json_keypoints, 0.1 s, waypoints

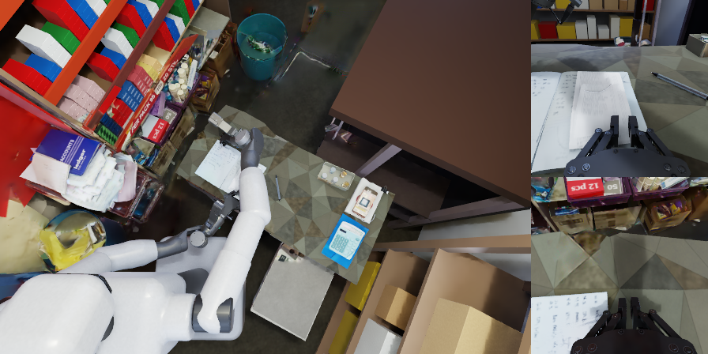R 640 -175 30, 43 47 -77, 81 -58 9, 6. L 382 -257 24, 76 -63 -15, -63 -77 2, 12. Camera 143 -358 1225, 24 0 -97, -1 -100 0
{"right": {"points": [588.4, -231.7, 122.3, 629.5, -167.4, 28.9, 650.6, -182.5, 31.4]}, "left": {"points": [290.0, -181.8, 41.8, 371.5, -269.7, 24.7, 391.8, -244.9, 23.9]}}

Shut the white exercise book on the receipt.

{"right": {"points": [589.4, -225.7, 109.1, 630.6, -161.1, 15.9, 651.2, -176.0, 18.2]}, "left": {"points": [287.3, -172.3, 26.1, 369.0, -257.9, 0.9, 388.9, -233.0, 1.0]}}
